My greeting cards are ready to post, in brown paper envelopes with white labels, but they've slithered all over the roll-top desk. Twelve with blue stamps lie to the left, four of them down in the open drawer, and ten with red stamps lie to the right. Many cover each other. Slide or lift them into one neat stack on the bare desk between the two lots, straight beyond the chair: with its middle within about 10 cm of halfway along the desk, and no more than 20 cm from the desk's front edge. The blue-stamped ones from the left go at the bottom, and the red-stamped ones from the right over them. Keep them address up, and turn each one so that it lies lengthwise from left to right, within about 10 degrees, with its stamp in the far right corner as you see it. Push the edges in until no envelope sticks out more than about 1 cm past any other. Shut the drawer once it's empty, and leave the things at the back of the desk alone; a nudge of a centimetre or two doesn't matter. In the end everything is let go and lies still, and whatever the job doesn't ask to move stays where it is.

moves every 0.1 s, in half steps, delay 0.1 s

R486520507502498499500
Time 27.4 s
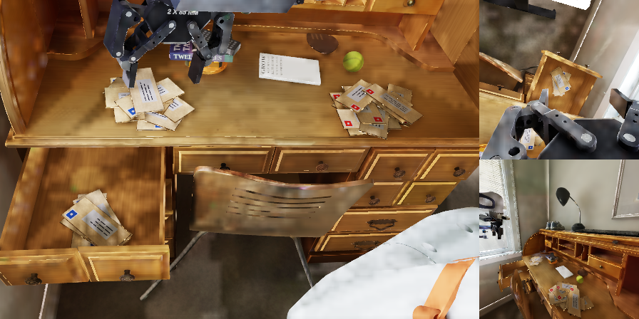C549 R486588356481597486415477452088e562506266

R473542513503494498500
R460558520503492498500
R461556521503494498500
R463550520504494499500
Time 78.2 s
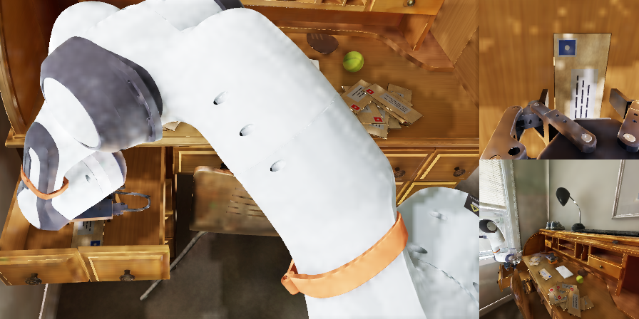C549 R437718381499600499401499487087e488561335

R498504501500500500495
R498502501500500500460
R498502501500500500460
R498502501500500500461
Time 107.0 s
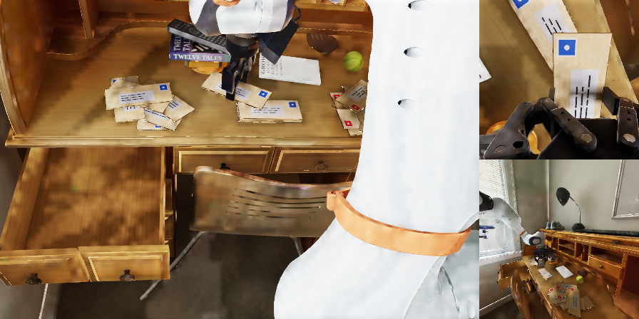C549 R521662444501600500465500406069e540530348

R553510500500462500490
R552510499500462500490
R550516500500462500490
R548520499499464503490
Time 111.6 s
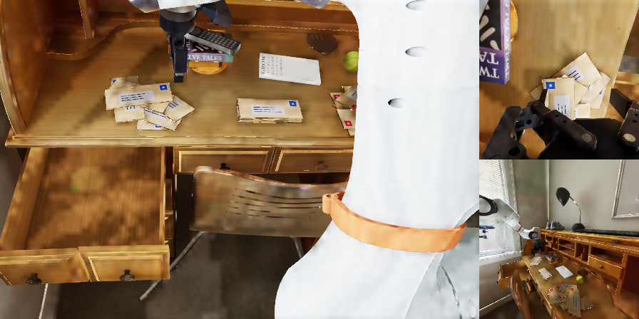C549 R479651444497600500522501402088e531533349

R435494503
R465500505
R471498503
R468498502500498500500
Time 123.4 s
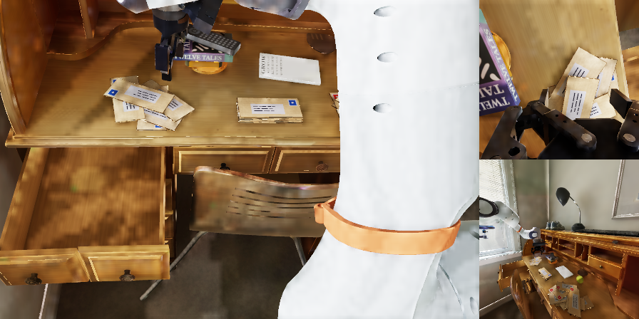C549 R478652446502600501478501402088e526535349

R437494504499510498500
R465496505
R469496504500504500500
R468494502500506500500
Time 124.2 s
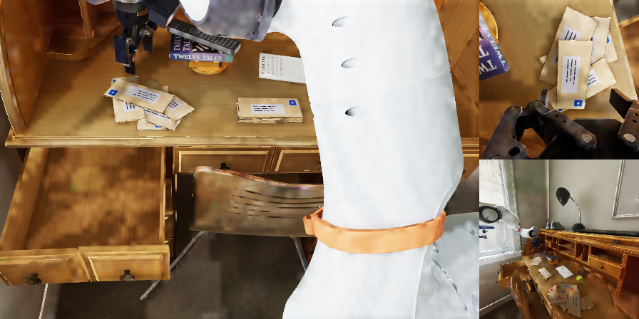C549 R461650447503600500470501405088e517543350

R481496501500504500500
R484498501
R487498502
R486498500
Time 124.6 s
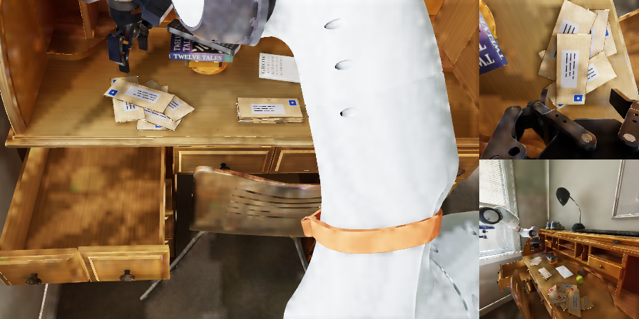C549 R458650447503600501469501405088e516544350

R483496500500502500500
R490498499
hold
hold
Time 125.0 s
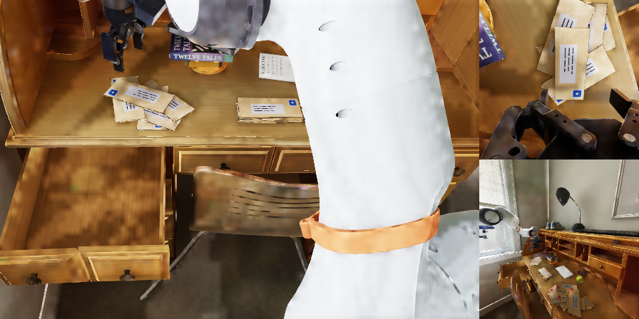C549 R455650447503600501468502405088e515545350

hold
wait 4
R504520499
R509542496
R512562497502502499500
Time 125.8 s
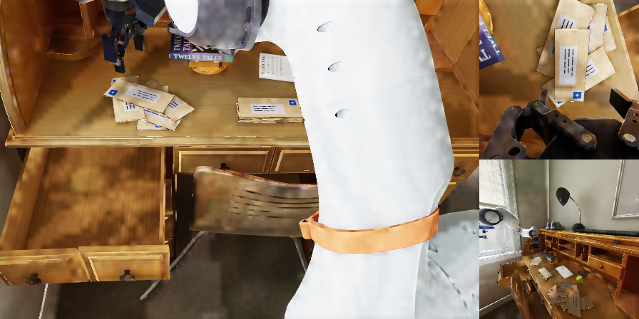C549 R456652447503600500468501405088e515546351

R511564498
R509556499
R507552500
R506546501
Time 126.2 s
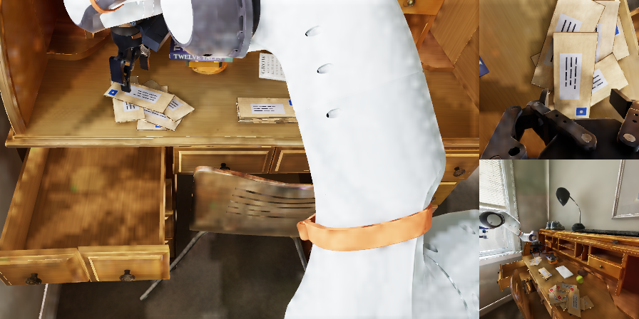C549 R458666446504600500467502406088e514551353

R503540501
R501530502
R501524502
R501518504
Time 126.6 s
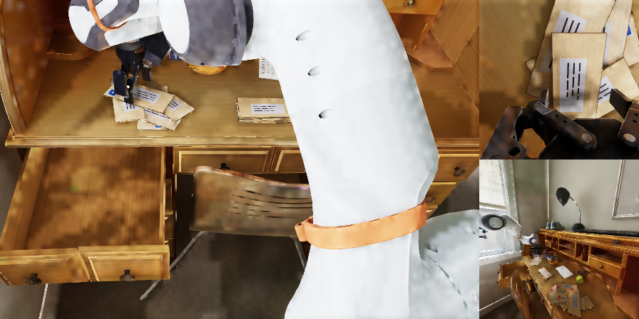C549 R459673446504600500467502406088e513554354

R499512503
R499504503502500499495
R501500502502500499495
R500500500502500499460
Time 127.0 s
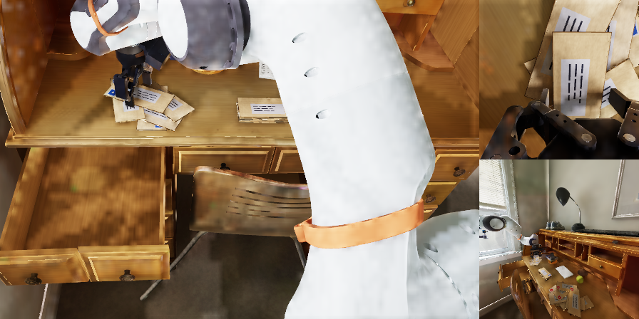C549 R459675446504600501467502406084e513555355

R500500500502500499460
R500500500502500499461
R502500499500500500471
R502486499500500500471
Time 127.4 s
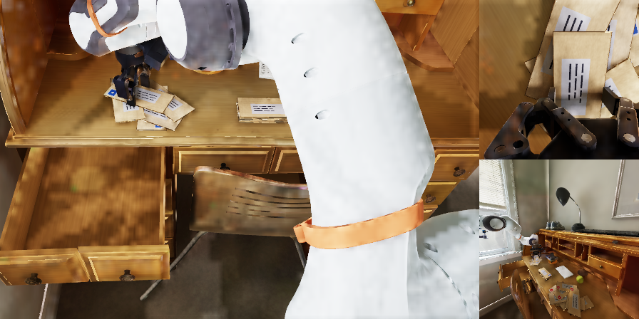C549 R458675447504600501467503406069e513555354

R502472499500500500471
R506448498499500503490
R514436495
R525440495496500505490
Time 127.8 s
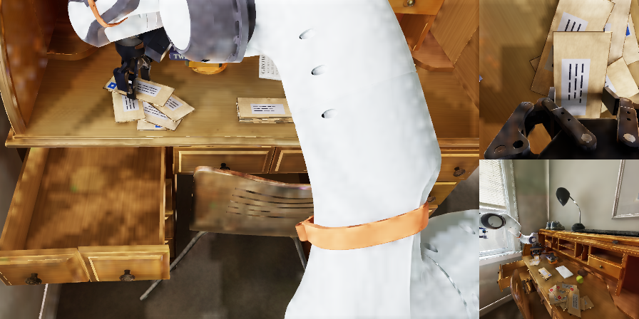C549 R459667447504600502467503406069e514551353

R528448495494500506490
R517476496496500505490
R502494496
R491504494
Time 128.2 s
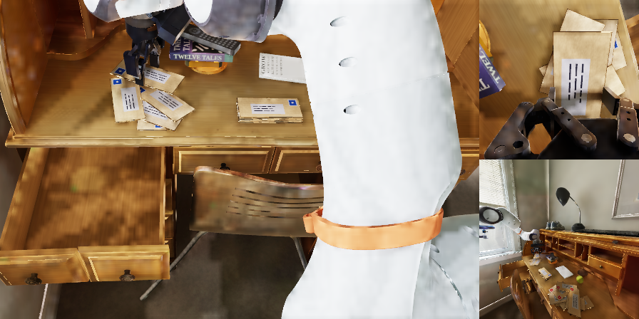C549 R464659446501600499466500406069e519544352

R494502499
hold
hold
hold
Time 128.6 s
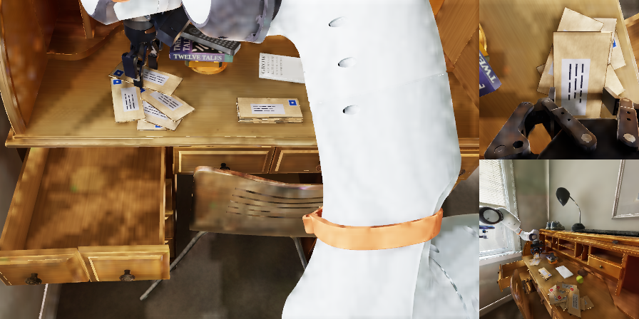C549 R464659446501600500466500406069e518544352

hold
R500500500500546500490
R500500500500594500490
R500500500501606497490
R496500498502606499490
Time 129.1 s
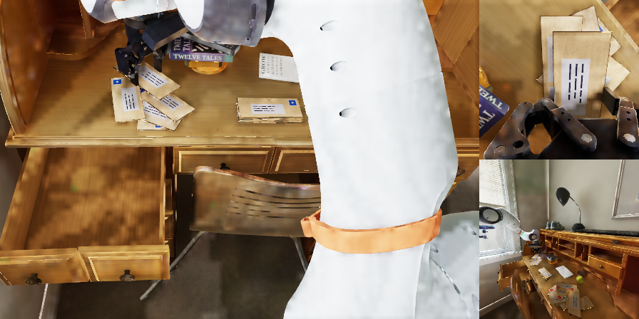C549 R464659446500600499422500438069e517544350

R522500500500576500490
R546504500500544500490
R561504497500536500490
R555502496500536500490
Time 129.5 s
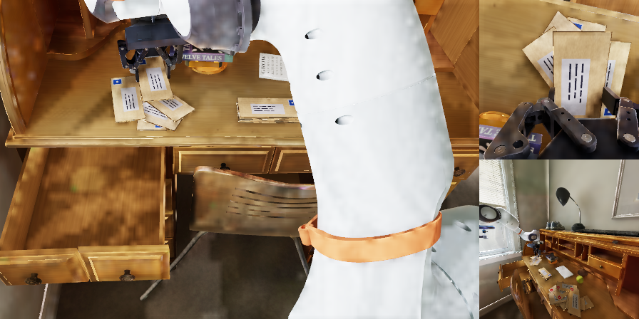C549 R470660446500600499403500475069e515543349

R549502494500536500490
R551502497502536499490
R553502496502538499490
R552502494500538500490
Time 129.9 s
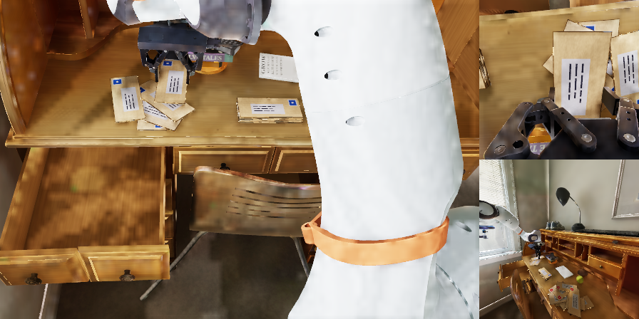C549 R482660446500600499400500506069e518538347

R553502496500536500490
R554502497500536500490
R551504497500536500490
R550502495501536502490
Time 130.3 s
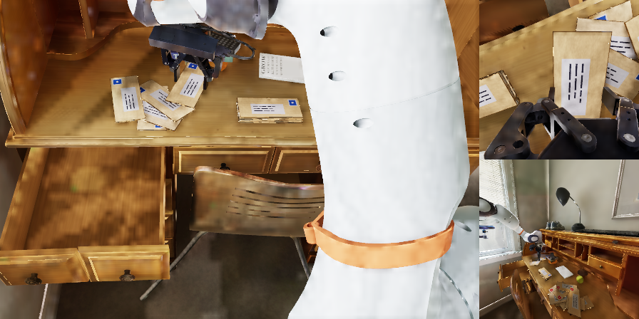C549 R492661445500600499405501530069e520536346

R553502496503536501490
R554502495502538499490
R553502496500538500490
R551502497500536500490
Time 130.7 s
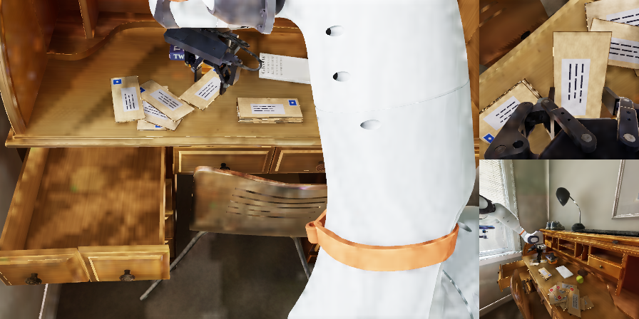C549 R503661445500600499417500555069e522534345

R553502496500536500490
R553504496500536500490
R551504497500536500490
R551504497500538500490
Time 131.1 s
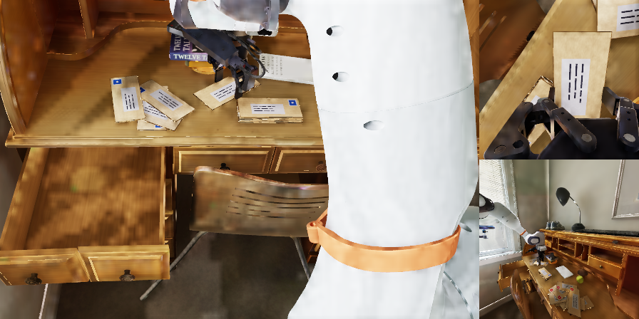C549 R516662444500600499437500578069e524533345

R550504495500538500490
R551506497502536499490
R553508496502536499490
R551510497500536500490
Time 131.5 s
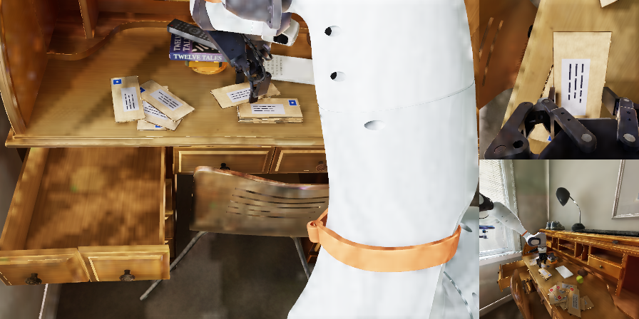C549 R526663444500600499459500591069e525532346

R551512497500536500490
R548514499500534500490
R528510498500522500490
R519512499500512500490
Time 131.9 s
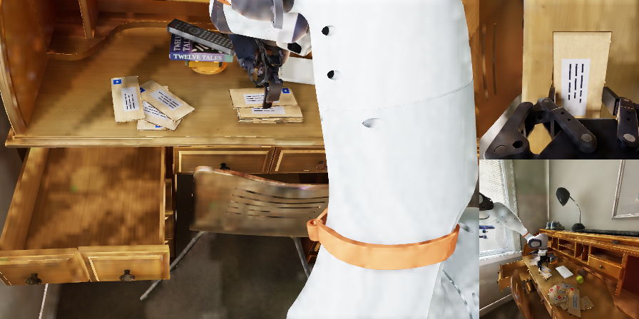C549 R536666443499600499484501599069e526533347

R519514499502510499490
R524518500502510499490
R517512500500508500490
R506510501
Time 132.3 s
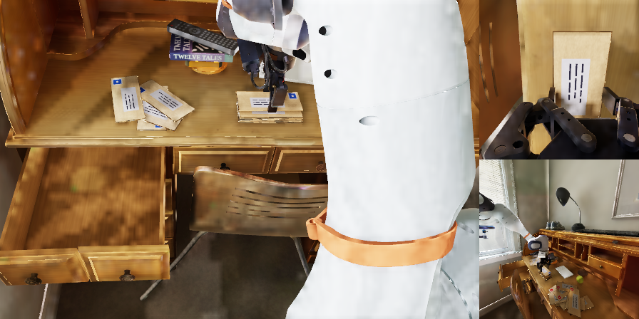C549 R540668443500600500489500599069e527534348

R503512501
R503516501
R504514502
R502512503
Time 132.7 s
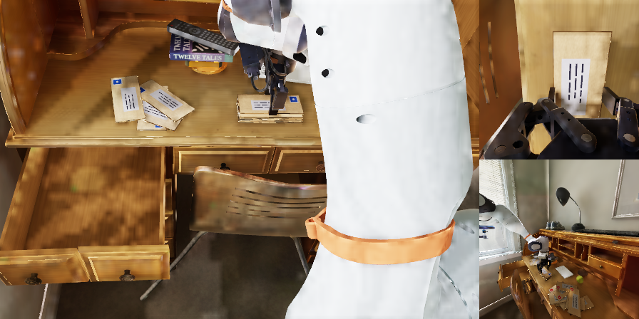C549 R540670443500600499491501600069e527535349

R501512502
R499510503500500500519
R501504502501500502519
R501500502501500502519
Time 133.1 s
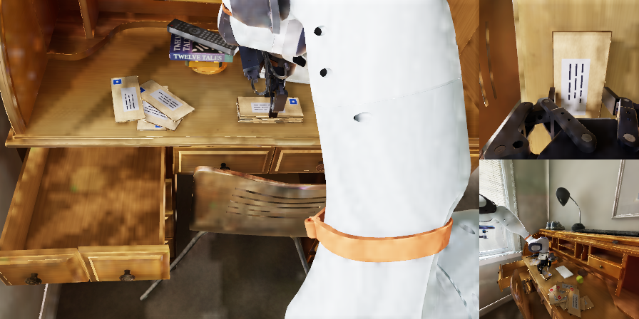C549 R540672443500600499490501600073e527536350

R500500500500500500512
hold
hold
hold
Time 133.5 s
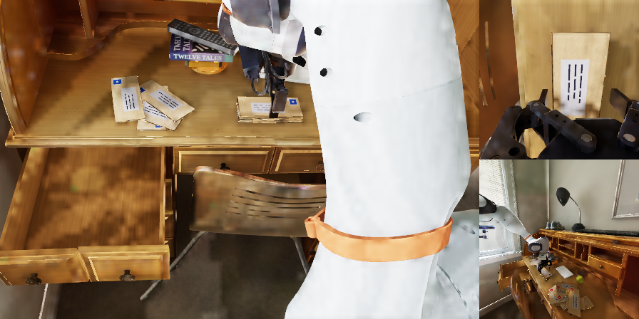C549 R540672443499600499490500600088e527536350

hold
hold
hold
R499478498
R497458499
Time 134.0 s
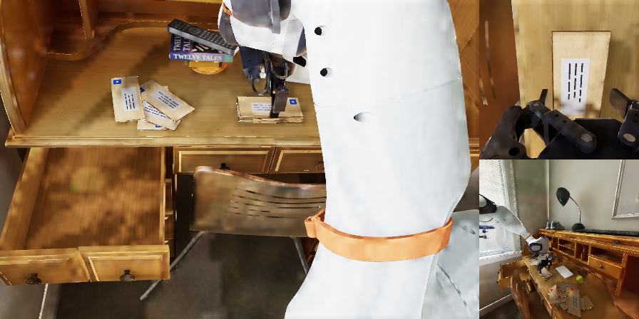C549 R540672443500600499490501600088e527535349

R482440498500486500500
R467440498500472500500
R450456497500466500500
R444468499500466500500
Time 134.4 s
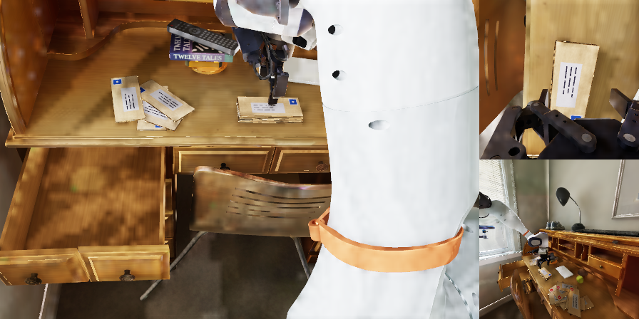C549 R535660444500600500477500597088e527530345

R438480501502466499500
R435484503502464499500
R432490503500464500500
R433492504500464500500
